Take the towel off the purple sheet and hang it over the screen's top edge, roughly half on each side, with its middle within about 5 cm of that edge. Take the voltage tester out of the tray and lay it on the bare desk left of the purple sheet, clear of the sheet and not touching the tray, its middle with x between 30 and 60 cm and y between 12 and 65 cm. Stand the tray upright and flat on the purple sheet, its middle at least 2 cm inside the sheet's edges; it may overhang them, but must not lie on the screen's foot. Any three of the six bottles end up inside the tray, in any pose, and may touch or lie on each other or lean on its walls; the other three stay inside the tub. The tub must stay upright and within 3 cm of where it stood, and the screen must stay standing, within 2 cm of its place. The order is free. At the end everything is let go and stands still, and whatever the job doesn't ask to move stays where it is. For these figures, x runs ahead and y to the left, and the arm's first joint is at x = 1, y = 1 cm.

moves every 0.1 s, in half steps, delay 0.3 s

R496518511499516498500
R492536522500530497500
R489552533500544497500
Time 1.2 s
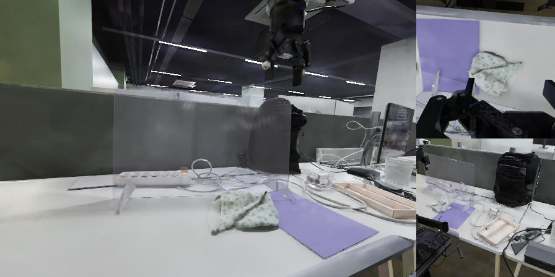C506 R544480352505600497411503455088e589393246

R487564540499550496500
R485568541499554496500
R485570541499556496500
R482568541500556497500
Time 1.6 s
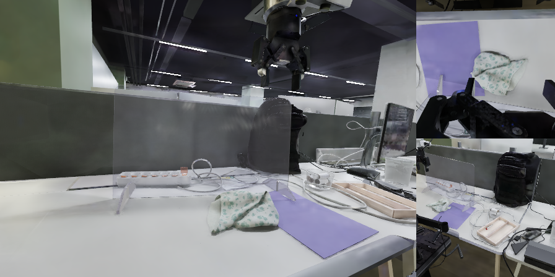C506 R543484354505600496406504467088e587392249

R481564542499558498500
R479562544499558498500
R479560546499558498500
R477560548499558498500
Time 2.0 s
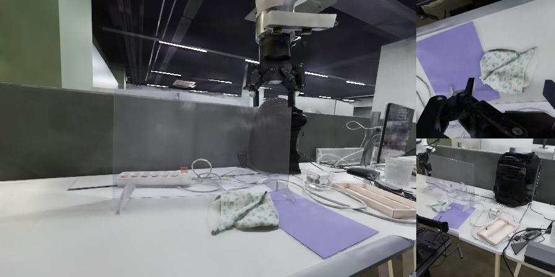C506 R542494359507600495400507493088e581389258

R477560548499558498500
R476560546499558498500
R474560547497556497500
R476562549497556497500
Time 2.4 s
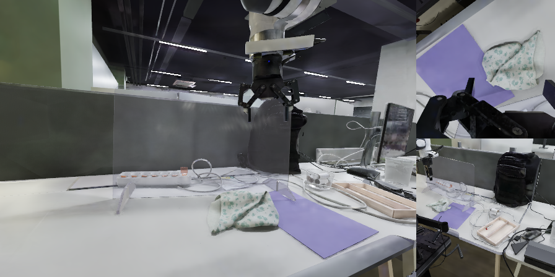C506 R540504364508599493403509521088e577389268

R477562550497556497500
R480564551499556496500
R480564551499558496500
R480564551499556496500
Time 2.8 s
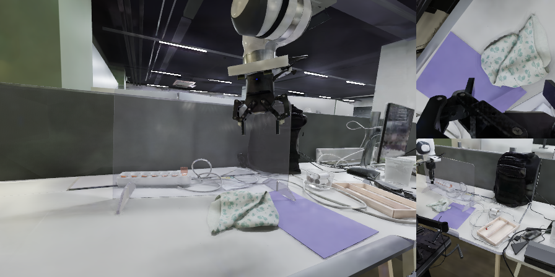C506 R538513369507599490412511547088e573389279

R483564551499556496500
R483564551501556494500
R484564553501556494500
R486564551501556494500
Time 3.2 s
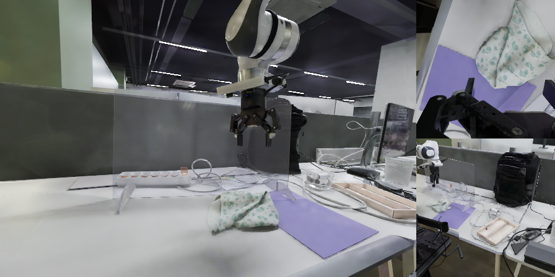C506 R535522375506599488429513569088e570391290

R487562553501554494500
R493546542499540496500
R491542539499536496500
R491536536500532497500
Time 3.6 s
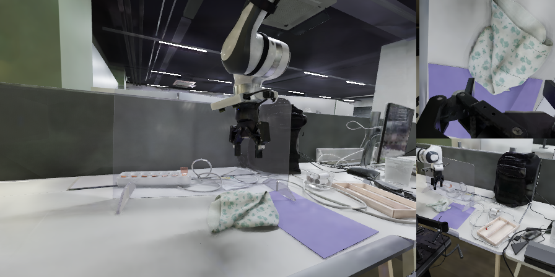C506 R533531380504599486451514586088e568395301

R490534535502532496500
R491528526500526497500
R491526523500522497500
R491520521500520497500
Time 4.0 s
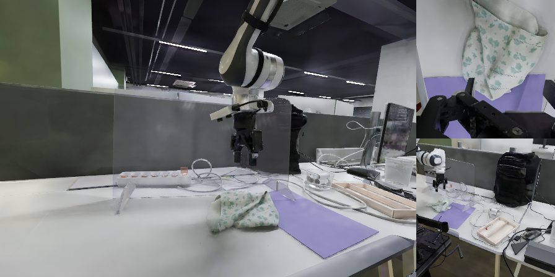C506 R532538385503599485467516593088e566399308

R491518521502518499500
R491518521502518499500
R491518521502518499500
R491518518502518499500
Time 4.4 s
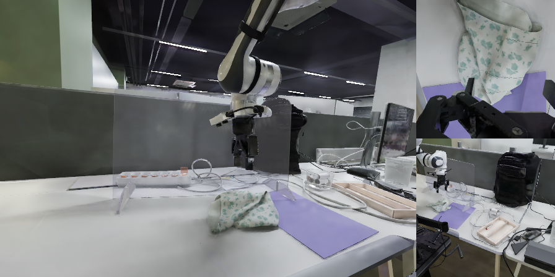C506 R531541387503599484478516596088e565401312

R492514515500514500500
R492510512500510500500
R493504511
R494502508
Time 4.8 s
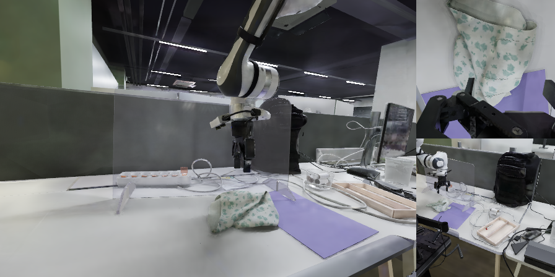C506 R531544388503599484485516598088e564403314

R495500507
R495500507
R495500504
R495500504
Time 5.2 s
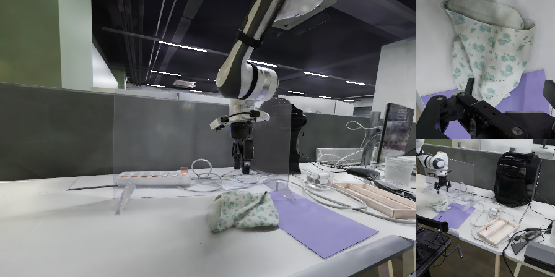C506 R531545389503599484487516598088e564403315

hold
hold
hold
hold
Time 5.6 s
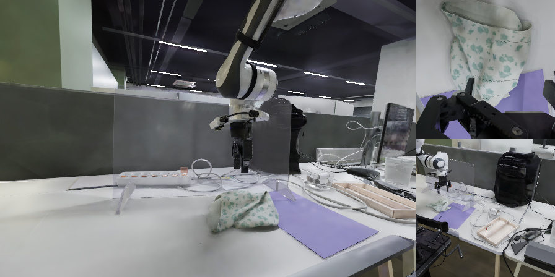C506 R530544390502599484488516598088e563404315

hold
R502518499
R500538500
R498562501
R497580503
R498564504
R498556504
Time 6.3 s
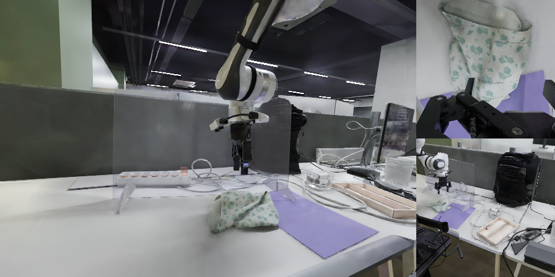C506 R530547390502599484489516598088e563405317

R498546507
R498528507
R498516507
R499506506
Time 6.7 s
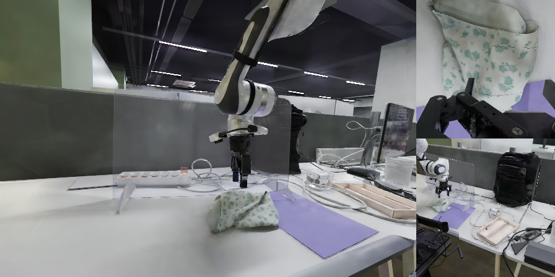C506 R530557389502599484489517598088e561409322

R499500506
R500512503
R500524503
R500524500
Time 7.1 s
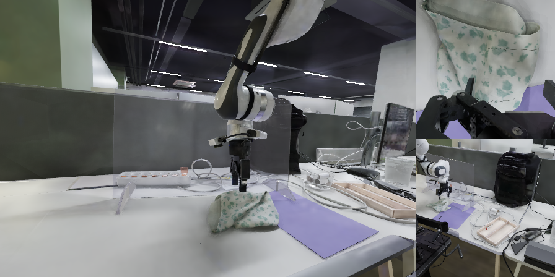C506 R530560390502599484489517598088e560411324

R500528500
R500526503
R500524503
R501520504
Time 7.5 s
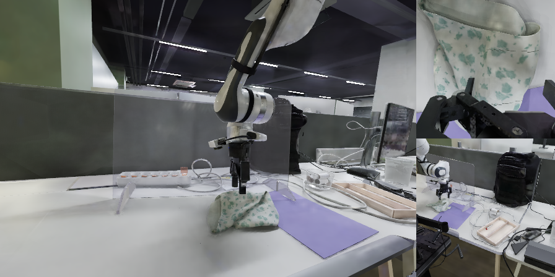C506 R530562390502599484489516598088e560412325

R500518503
R500518503
R500520503
R500520503
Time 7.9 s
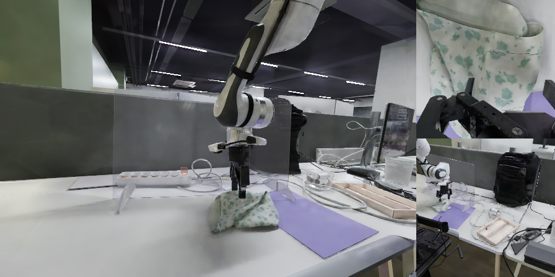C506 R530565390502599484489516598088e559414327

R500516503
R500510503
R500504503
hold
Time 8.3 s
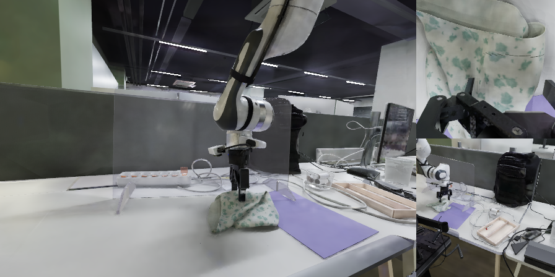C506 R530568390502599484489516598088e559416328

R501500502502500499460
R501500502500500500460
R502500499500500500460
R502500499500500500460
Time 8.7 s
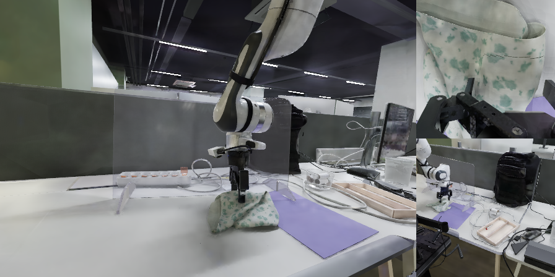C506 R530568390502599484489516598087e559416328

R502500499500500500460
R502502496500500500460
R503502495500500500460
R503502495500500500460
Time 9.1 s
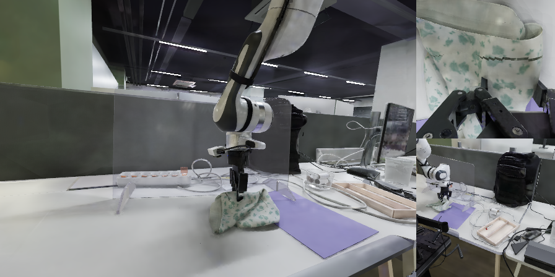C506 R529568391502599484489516598057e559416328

R503502495500500500460
R503502495
R503502495
R503502495
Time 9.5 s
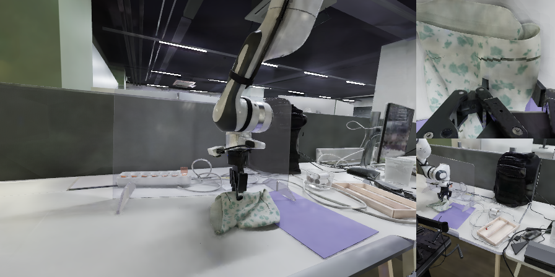C506 R529568391502599484490516598056e559416328

R503502495
R503502495
R503502495
R503502495
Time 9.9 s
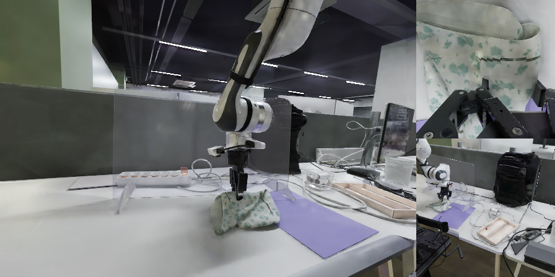C506 R529568391502599484490516598056e559416328

R503502495
R503502495
R503502495
R503502495
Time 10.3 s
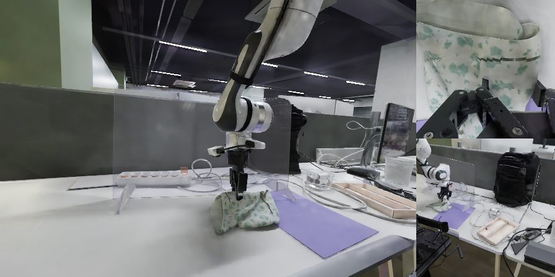C506 R529568391502599484490516598056e559416328

R503502495
R503502495
R505480493
R505456493
R505432491
R507410486
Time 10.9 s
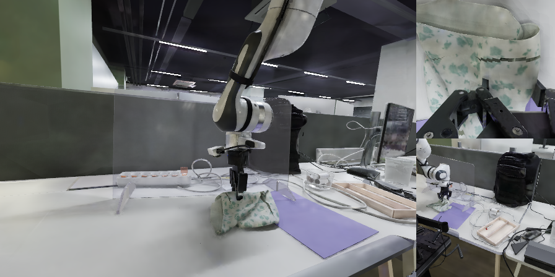C506 R529568391502599485490516598055e559416328

R510396478
R511390473
R514384470496488498490
R517382470494478499490
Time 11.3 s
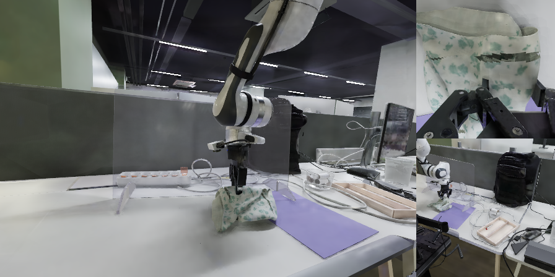C506 R529562393501599486489514598055e559413326

R521374472494464499490
R525370474496452498490
R529366476496446498490
R532366476497442497490
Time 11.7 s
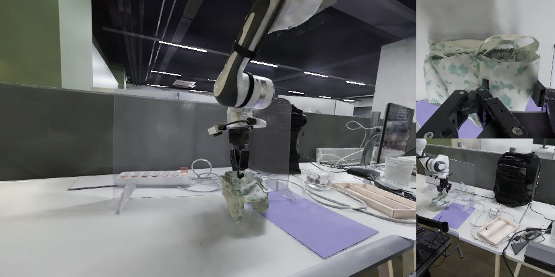C506 R529548392502599486484514598055e562406318

R532366476497442497490
R533366477497442497490
R533368480497442497490
R533368483497442497490
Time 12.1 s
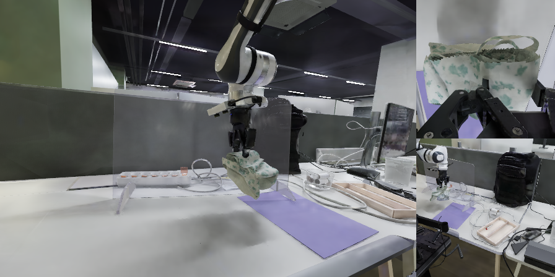C506 R531531392505599487461514591055e565399309

R532368486497440497490
R531368487497440497490
R531368490499440496490
R531368490499442496490
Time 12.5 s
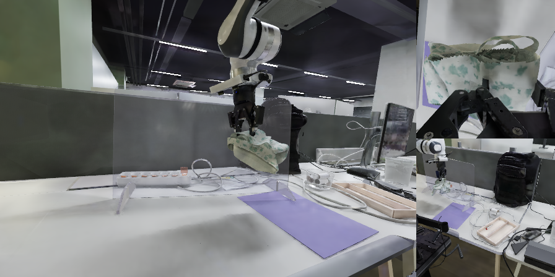C506 R533513391508599489438514577055e568394299

R531368490499442496490
R531368490498442494490
R532368491498442494490
R532370491498442494490
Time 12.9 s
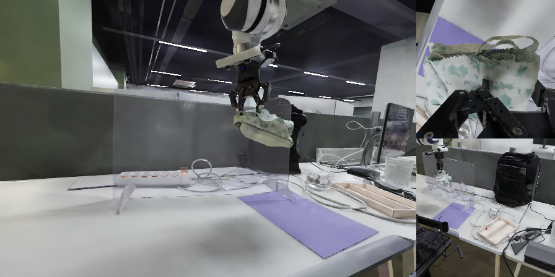C506 R535496391511599492419513557055e571391290

R533370493498442494490
R533372493498442494490
R531378500498442494490
R531382506498442494490
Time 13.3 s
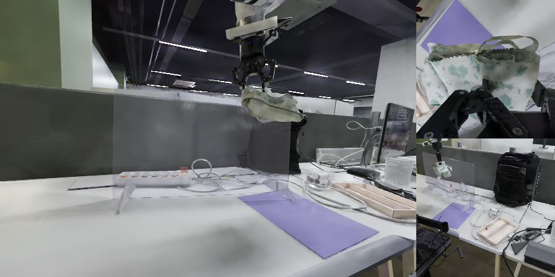C506 R538478391513599496406513532055e573390284

R524396519498444494490
R520408530498448494490
R511426551498462494490
R504440570496478495490
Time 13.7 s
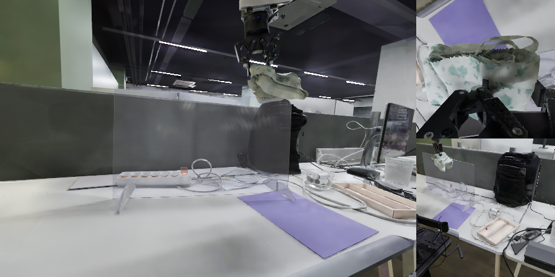C506 R540461392513599501401513505055e574389280

R500456575495488494490
R495474588495494494490
R491484596495496494490
R491490596495496494490
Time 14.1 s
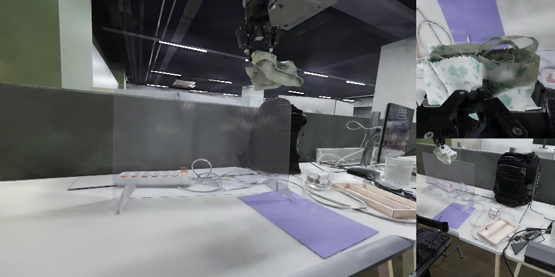C506 R540449399513599504402513487055e573390284

R491492599495496494490
R490492600495496494490
R490492594495498494490
R491492589496498495490
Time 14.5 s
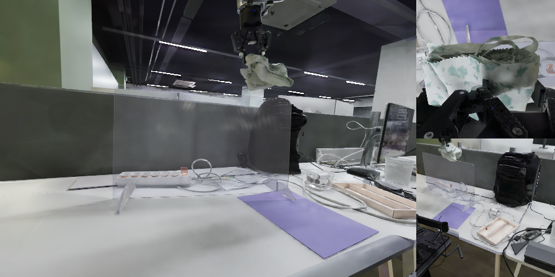C506 R537449410513599504402514487055e570393295

R497492562496498495490
R504490539496496495490
R510508518496496495490
R512526505498496494490
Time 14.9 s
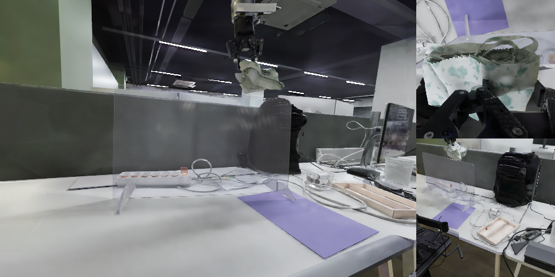C506 R534450423513599503402514487055e566399308

R515546496498498494490
R515560496
R516548494
R516544492
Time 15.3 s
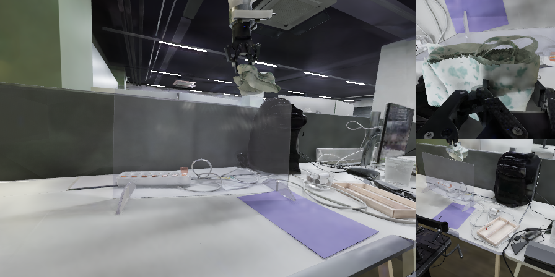C506 R534453426514599502402514486055e564402313

R517538489
R517528489
R517524486
R517518486
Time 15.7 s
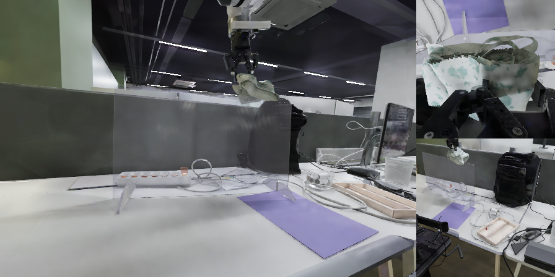C506 R533461427514599501402514485055e564402313

R517514486
R517508486
R517506486
R517508486
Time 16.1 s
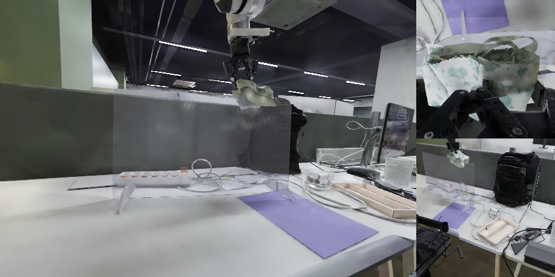C506 R533466427514599501402514485055e564402313

R517510486
R517512486
R517506486
R517502486
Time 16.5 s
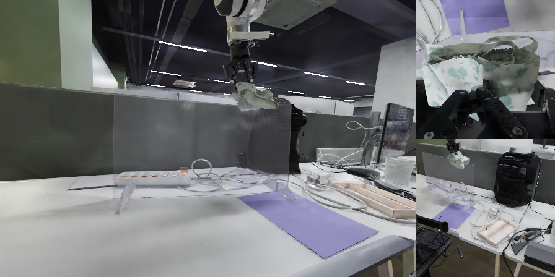C506 R533469426514599501402514485054e565402313

R517502486
R518502487
R517500489
R512500493
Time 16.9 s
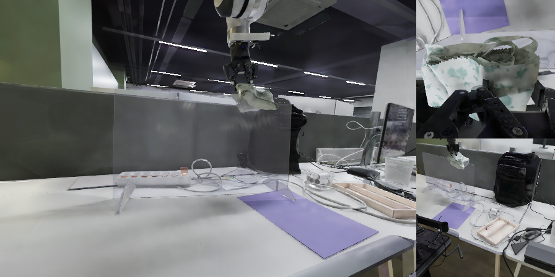C506 R533470426514599502402514485054e565401312

R507498496
R503496500
R500494503
R497494503
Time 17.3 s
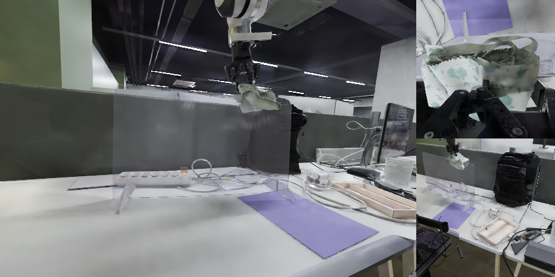C506 R536470425516599502402516485054e565400310

R497496503
R497498503
R497498503
R497498503
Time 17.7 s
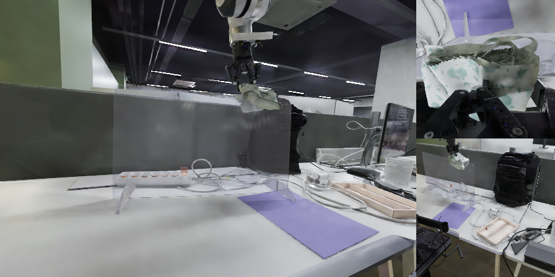C506 R536470424516599502402516486054e566400310

R497498503
R497498503
R497498503
R497498503
R497498503
R497500503
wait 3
R500502503498500501534
R498502501498500501534
R498502501498500501534
R498502501498500501526
R497502500498500501517
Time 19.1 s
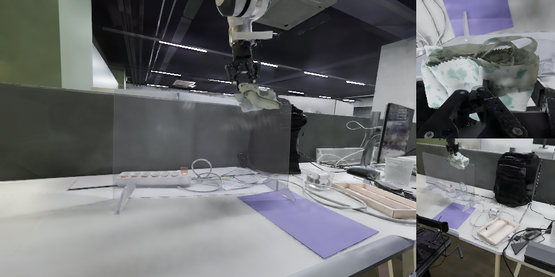C506 R536469425516599503402516485058e566400310

R497502500498500501508
hold
hold
hold
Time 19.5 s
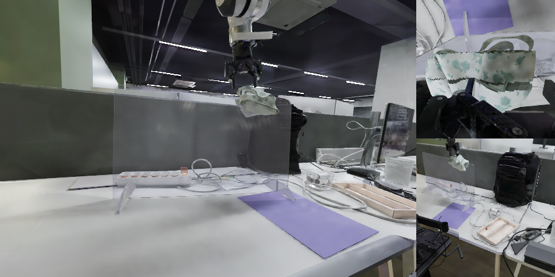C506 R536470425516599503402516486088e566400310

hold
hold
hold
hold
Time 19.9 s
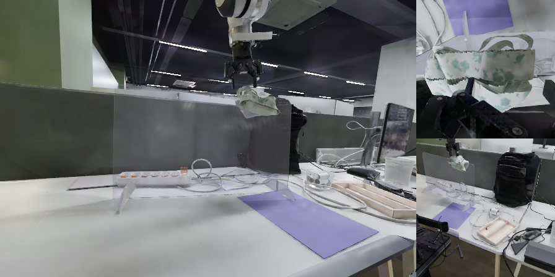C506 R536470425516599503402516486088e566400310

R497472497
R493446498
R487414497
R485394497
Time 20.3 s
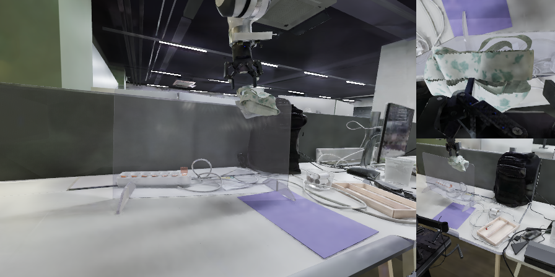C506 R535469425515599502402515486088e566400310

R519400489
R553416482
R580448477
R596470469
